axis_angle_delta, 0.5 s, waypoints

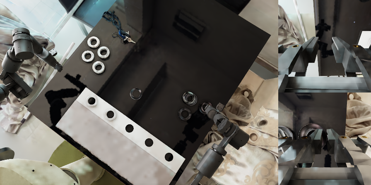R 700 -381 39, 36 2 -93, 4 -100 0, 9. L 403 403 113, -4 -4 -100, 0 -100 4, 29. Camera 365 -145 1202, 16 11 -98, 58 -82 0

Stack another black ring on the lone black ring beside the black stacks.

right position: 0.0 0.0 -0.7; rotation: -0.75 -0.64 0.20 0.3; gripper: 0.7
left gripper: 3.0
